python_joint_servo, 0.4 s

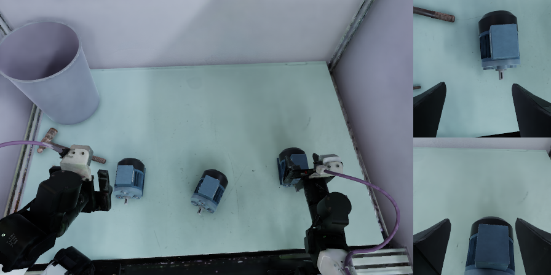R joints -2 49 9 40 -9 -1, 314 -286 173, 99 14 -1, 14 -99 2, 76. L joints -29 38 49 -54 -21 -17, 191 258 205, 77 -3 -63, -4 -100 0, 75. Camera -41 -21 926, 47 0 -88, 4 -100 2
right.servo_j([-0.028, 0.856, 0.150, 0.691, -0.159, -0.009])
right.gripper.move(0.076)
left.servo_j([-0.507, 0.657, 0.851, -0.947, -0.367, -0.303])
left.gripper.move(0.075)

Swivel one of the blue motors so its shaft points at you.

right.servo_j([-0.026, 0.850, 0.147, 0.679, -0.156, -0.010])
left.servo_j([-0.496, 0.669, 0.876, -0.963, -0.323, -0.270])
left.gripper.move(0.076)
